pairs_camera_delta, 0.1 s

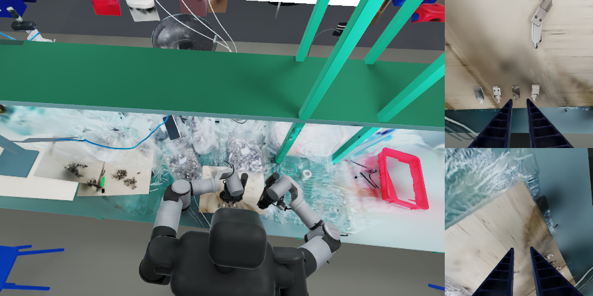R 207 311 1281, -16 49 86, -47 72 -50, 23. L 47 316 1317, -2 52 86, 100 3 0, 21. Camera 1367, 2 -45 -89

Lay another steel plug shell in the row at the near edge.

R: position x=-16 y=-9 z=+9 rotation rx=+1.6 ry=-2.0 rz=-5.5 grip=-1 | L: position x=-32 y=-6 z=-12 rotation rx=-0.2 ry=+0.2 rz=+0.1 grip=+1
